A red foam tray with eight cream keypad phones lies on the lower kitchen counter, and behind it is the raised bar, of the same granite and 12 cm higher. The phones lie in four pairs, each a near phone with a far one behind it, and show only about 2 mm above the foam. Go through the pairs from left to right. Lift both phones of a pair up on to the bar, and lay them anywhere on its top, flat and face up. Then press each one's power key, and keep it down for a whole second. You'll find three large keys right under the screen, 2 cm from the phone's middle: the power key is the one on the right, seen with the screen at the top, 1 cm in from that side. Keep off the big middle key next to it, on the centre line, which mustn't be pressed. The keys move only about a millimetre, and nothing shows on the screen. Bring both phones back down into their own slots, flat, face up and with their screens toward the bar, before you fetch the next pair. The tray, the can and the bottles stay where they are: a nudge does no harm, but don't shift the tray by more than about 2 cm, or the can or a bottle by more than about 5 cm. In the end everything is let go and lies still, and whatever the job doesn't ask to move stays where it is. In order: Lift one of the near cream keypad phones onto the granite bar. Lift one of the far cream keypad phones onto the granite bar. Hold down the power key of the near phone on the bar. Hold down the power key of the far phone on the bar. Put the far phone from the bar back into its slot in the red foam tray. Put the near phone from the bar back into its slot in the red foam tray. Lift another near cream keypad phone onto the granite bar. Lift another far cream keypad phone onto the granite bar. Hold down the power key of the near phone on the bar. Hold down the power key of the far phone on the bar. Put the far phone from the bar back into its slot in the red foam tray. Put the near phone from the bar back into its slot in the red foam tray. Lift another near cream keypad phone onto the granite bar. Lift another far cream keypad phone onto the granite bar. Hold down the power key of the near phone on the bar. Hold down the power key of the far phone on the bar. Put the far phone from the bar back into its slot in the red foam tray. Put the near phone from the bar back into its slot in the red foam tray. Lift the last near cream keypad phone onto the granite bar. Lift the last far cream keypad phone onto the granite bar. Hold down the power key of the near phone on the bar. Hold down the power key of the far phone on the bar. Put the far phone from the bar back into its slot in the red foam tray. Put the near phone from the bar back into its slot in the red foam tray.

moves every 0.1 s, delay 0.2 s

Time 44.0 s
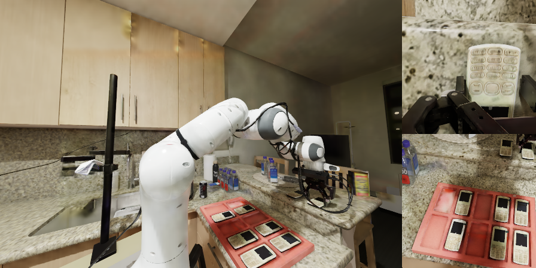C497 R650585403500600501456499590063e546485353

R500501499500500500486
R500501499500500500485
R500490499
R500480500
R482469508
R464461517
R439465528500501500490
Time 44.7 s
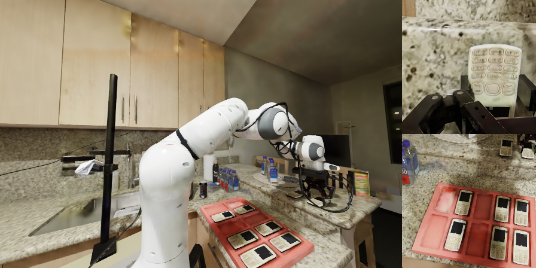C497 R651584403500600500456500590055e546484353

R420473534
R409484535
R405491532500501499490
R405494528
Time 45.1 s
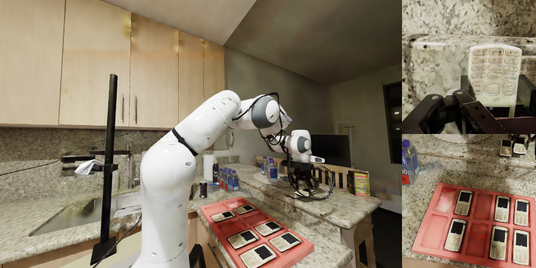C497 R638576413499600501457499590055e540474355

R406495526501502498490
R408494525501502497490
R409493525501501497490
R410495525501501497490
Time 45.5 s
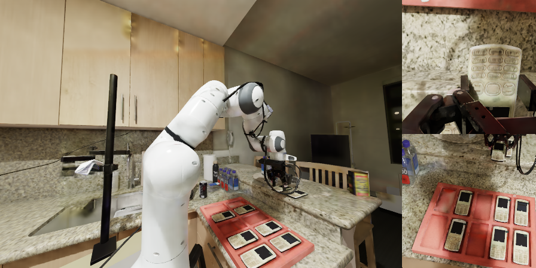C497 R613576426499600500458499591055e529462358

R412497526501501497490
R415505526501501497490
R417511526501501497490
R422523525502502497490
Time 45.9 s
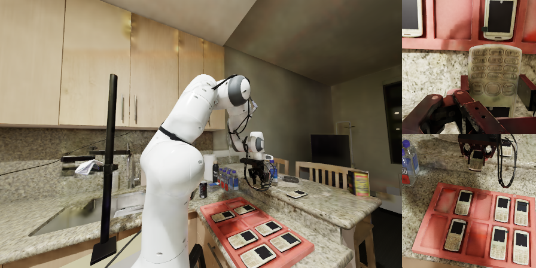C497 R588576438500600500458500591055e519454360

R426531525502502497490
R439539519502502498490
R451545516502501498490
R470546510502501498490
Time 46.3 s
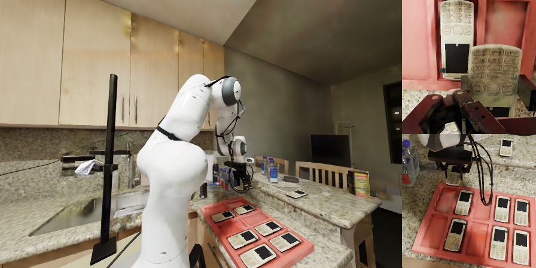C497 R564584447501600500460501591055e512453364

R485545506502501498490
R495538502
R500531501
R502522502
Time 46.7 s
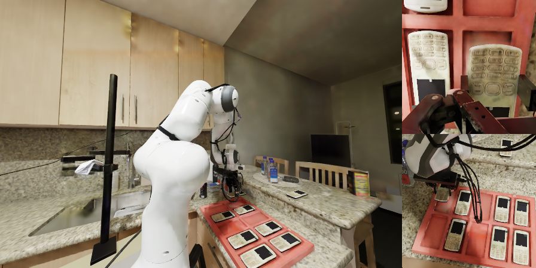C497 R553597451502600499460501592055e512457370

R502516503
R502511505
R502509506
R502507506
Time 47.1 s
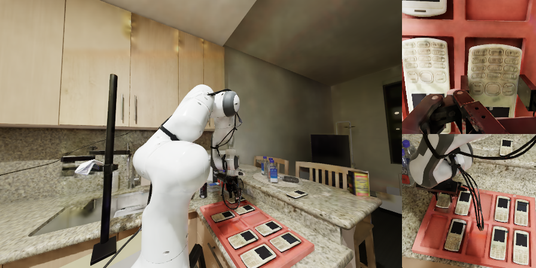C497 R553605450502600499461501592055e514461373

R502506506
R502504505
R502503505
R502501505
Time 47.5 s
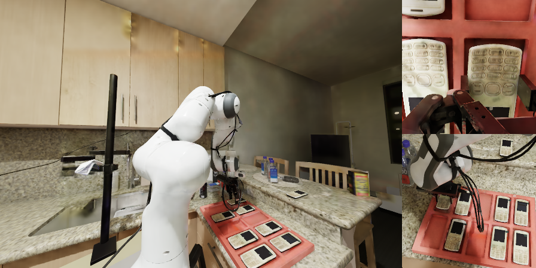C497 R553607450502600499461501592055e514462374

R502500505
R501500505
R501500505
R501500504
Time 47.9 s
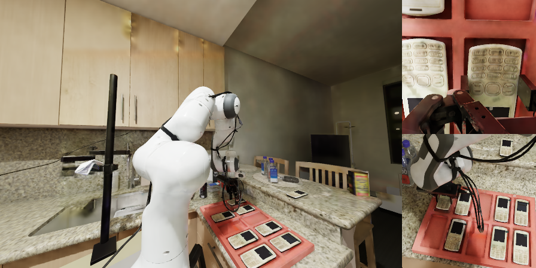C497 R553607450502600500461501592055e515462374

R500500502
hold
hold
hold
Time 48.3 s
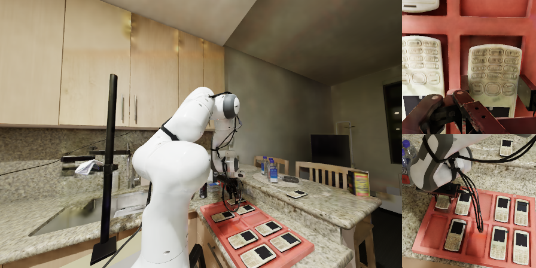C497 R554607451503600501461500592055e514462375

hold
R498502499
R497503500
R497505499
R497505499
R498505499
R499504498
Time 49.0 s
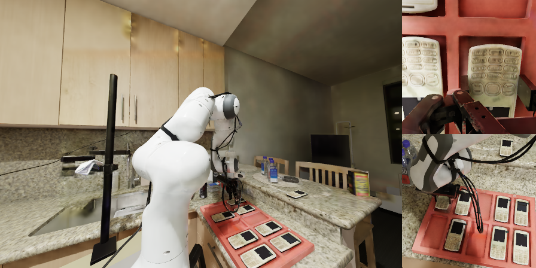C497 R553608451503600501461500592055e514463375

R499504498
R499503498
R499502498
R498502498
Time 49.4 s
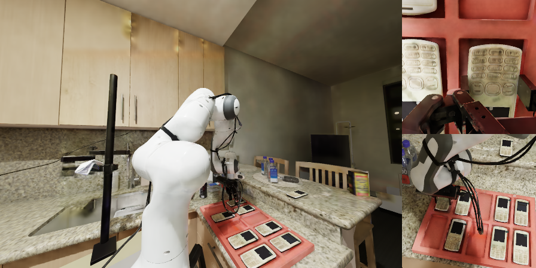C497 R553609451503600501461500592055e515464376

R498501499
R498501499
R498501499
R498501499
R498501499
R498501499
R498501499
R498501499
R499500499500500500531
R499498499501500500531
